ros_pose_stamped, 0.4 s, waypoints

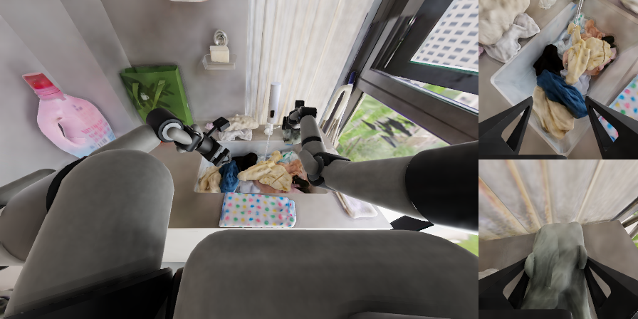R 751 -234 39, 74 -14 -66, -18 -98 1, 81. L 465 130 96, 41 -46 -79, -74 -67 0, 89. Base. Camera 64 61 471, 70 0 -71, 0 -100 0
right_pose: {position: {x: 0.7511, y: -0.2337, z: 0.0393}, orientation: {x: 0.907, y: -0.081, z: 0.411, w: 0.042}}
right_gripper: {position: 0.0807}
left_pose: {position: {x: 0.4646, y: 0.1305, z: 0.0960}, orientation: {x: 0.863, y: -0.386, z: 0.297, w: 0.133}}
left_gripper: {position: 0.0893}
base: {forward: 0.0000, left: 0.0000, turn_left: 0.000}

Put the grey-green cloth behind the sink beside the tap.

right_pose: {position: {x: 0.7514, y: -0.2324, z: 0.0390}, orientation: {x: 0.908, y: -0.078, z: 0.410, w: 0.034}}
right_gripper: {position: 0.0900}
left_pose: {position: {x: 0.4646, y: 0.1304, z: 0.0958}, orientation: {x: 0.863, y: -0.386, z: 0.297, w: 0.133}}
